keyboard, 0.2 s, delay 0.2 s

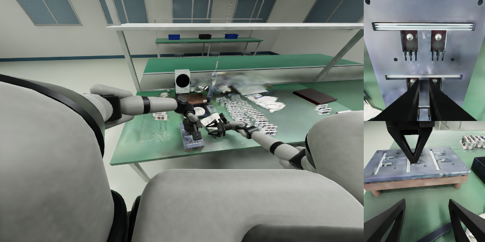R 177 518 425, -96 26 -5, -6 0 100, 58. L 60 510 390, -1 100 0, -98 -1 -18, 12. Base. Camera 566, 0 72 70, 100 0 0

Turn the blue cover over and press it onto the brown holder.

L> a1 r1 w2 z15 B 0 0 0.1
